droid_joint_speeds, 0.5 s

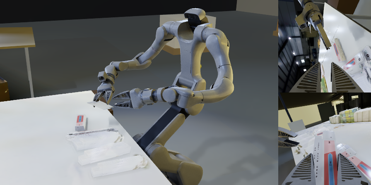R joints -82 -40 -10 -107 48 -30 24, 357 -74 134, 64 71 -28, 66 -70 -26, 72. L joints 66 38 8 -84 44 -61 -28, 338 60 187, 44 -85 -29, -7 29 -95, 29. Base. Camera 1161 1427 816, -55 -76 -34, -81 58 0

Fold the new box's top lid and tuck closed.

[0.19, -0.08, -0.21, 0.75, -0.32, 0.84, 0.97, 0.42, -0.24, 0.06, 0.24, 0.02, 0.42, -0.10, 0.32, 0.75, 0.000, 0.000, 0.000]
